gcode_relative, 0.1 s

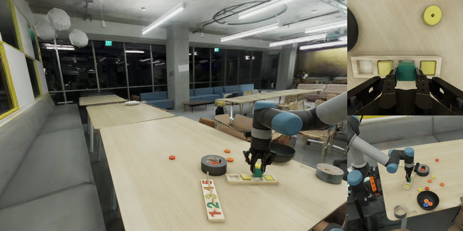R 406 -172 58, 0 0 -100, -76 -65 0, 30. Camera 195 563 477, 68 -69 -24, -72 -70 -3

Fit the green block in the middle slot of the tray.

G91 G1 X0.1 Y0.0 Z-2.4 A0.0 B0.0 C0.0 S0.0
